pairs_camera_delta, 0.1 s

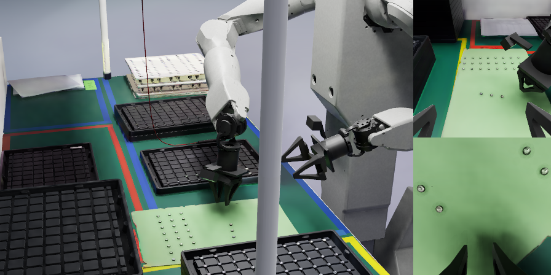R 44 169 1768, -11 97 23, -84 -21 50, 26. L 212 73 1638, -92 38 -8, -23 -38 90, 89. Camera 891, 0 -92 -39

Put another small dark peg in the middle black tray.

R: position x=+12 y=+13 z=-22 rotation rx=+0.2 ry=-0.5 rz=-0.7 grip=+1 | L: position x=+0 y=-1 z=-3 rotation rx=-0.1 ry=-0.1 rz=+0.1 grip=-1
